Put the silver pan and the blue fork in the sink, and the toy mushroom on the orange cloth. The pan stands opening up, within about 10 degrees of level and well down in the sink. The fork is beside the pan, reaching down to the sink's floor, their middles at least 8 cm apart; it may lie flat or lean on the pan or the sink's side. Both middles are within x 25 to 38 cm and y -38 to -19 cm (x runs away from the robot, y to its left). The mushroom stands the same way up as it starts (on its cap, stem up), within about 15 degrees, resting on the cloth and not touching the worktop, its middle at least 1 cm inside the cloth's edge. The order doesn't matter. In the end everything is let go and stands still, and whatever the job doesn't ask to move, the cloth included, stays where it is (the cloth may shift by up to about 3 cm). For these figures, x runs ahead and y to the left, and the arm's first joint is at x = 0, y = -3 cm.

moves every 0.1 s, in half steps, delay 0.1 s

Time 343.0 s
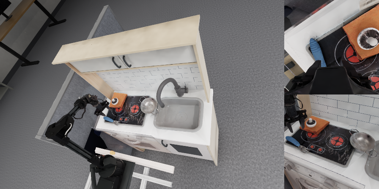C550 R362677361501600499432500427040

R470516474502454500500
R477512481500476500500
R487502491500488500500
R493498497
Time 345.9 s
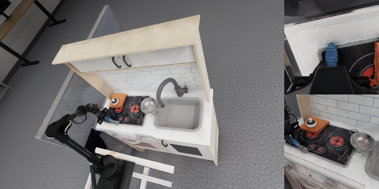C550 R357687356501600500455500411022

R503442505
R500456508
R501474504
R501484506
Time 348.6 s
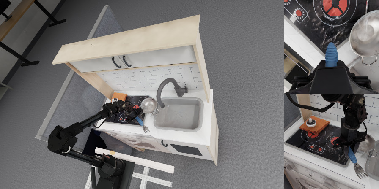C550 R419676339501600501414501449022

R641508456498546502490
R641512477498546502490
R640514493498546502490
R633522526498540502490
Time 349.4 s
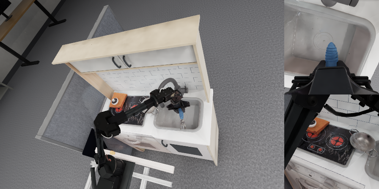C550 R470678342502600501400502503022

R519598538502508500490
R503602517499504504490
R493598507
R493574507
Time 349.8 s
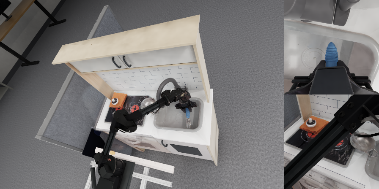C550 R475696349500600499400500510022

R497552507502500500490
R497536507
R497524507
R497516507
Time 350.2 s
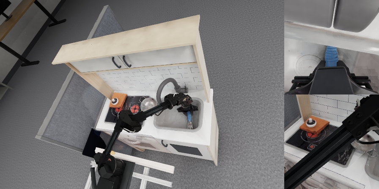C550 R475705348499600499401500510022

R497512506
R497510507
R497508507
R495510505
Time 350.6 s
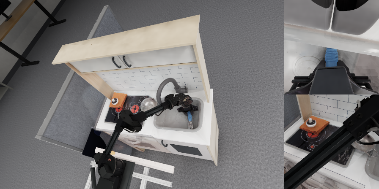C550 R476705349500600499401500510022

R495510505
R497508506
R497504504
R498504502
R498506500
R498504502
R496504499
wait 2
R500500502500498500514
R500502500500500502511
R500500500500500500508
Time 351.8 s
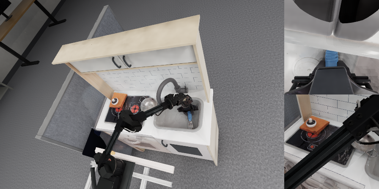C550 R475706349500600499400500510027

R500496498
R502494498
R504492501
R500476498
R501460494500500502500
R503432493498502500500
R506412491
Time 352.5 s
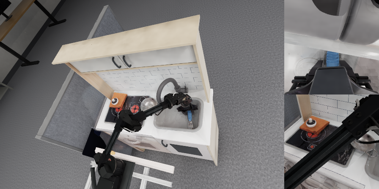C550 R475703350500600500400500509031

R500410480500500498495
R489418471500500498495
R464428446
R442430430500500498500
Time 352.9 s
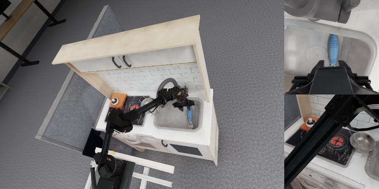C550 R472688347500600500400500510027

R415440426502498502500
R397448431505496505500
R386466455504486509500
R381480481504480513500
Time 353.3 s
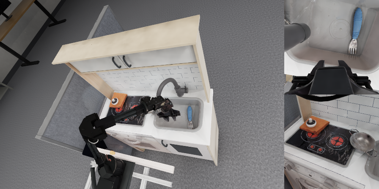C550 R454678332497600498400497505027

R382490511500474518500
R377496535500470522500
R399496560497470524500
R419496570493474523500
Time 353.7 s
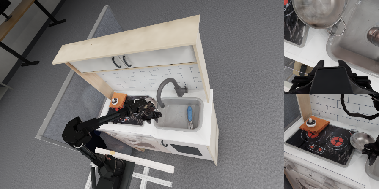C550 R435677334488599499401487491027

R454494581496476520500
R479492586497474518500
R514504586495476517500
R540514587495478517500
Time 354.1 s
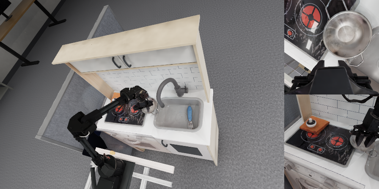C550 R425674351474596491408473472027

R560524569495484513500
R572532549494488509500
R555528529495494507500
R538522514
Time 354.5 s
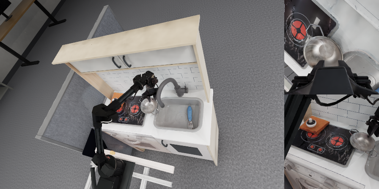C550 R434676365469594485414465462027

R518512501
R507504497
R503500496
R503500496
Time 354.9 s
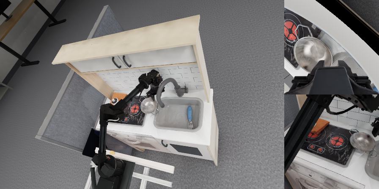C550 R439679367467593485415464462027

R501502494
R501500496
R501502496
R501502496
hold
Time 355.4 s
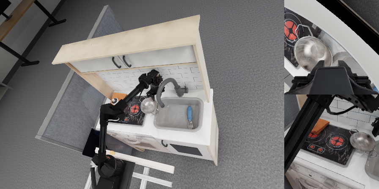C550 R439679367467593484415464462027

hold
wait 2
R489506504502498500500
R480512508506498499500
R478524506
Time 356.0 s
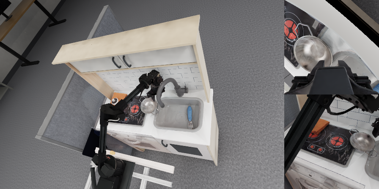C550 R439679367467593484415463462027

R480532500
R483522503
R487516504
R493506507502500500473
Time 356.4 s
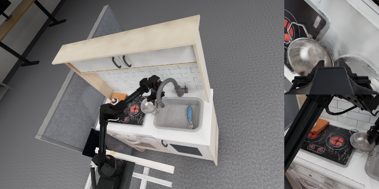C550 R436687365466592483416462463027

R493500507502500500473
R495498507502500500487
R497496507502500498495
R494496509502500498495
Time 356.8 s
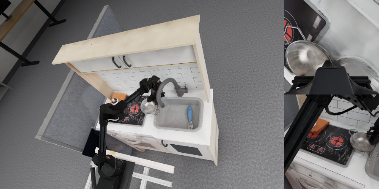C550 R436687365466592483416462462006

R495498505502500500495
R498484508
R503470505502504498495
R504458499
